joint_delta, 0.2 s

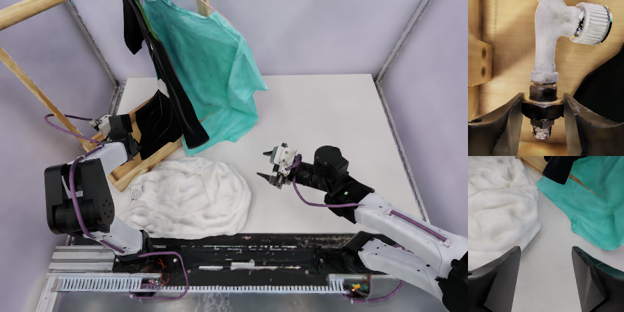R joints 38 58 29 16 -26 -28, 232 -46 200, 41 89 -21, 88 -33 36, 56. L joints 11 93 48 -7 -25 -29, 355 429 59, 47 53 -71, 75 -66 0, 40. Camera -110 13 856, 49 3 -87, 1 -100 -3

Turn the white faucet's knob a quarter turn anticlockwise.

R500500500500500500501 L499523479544501505460
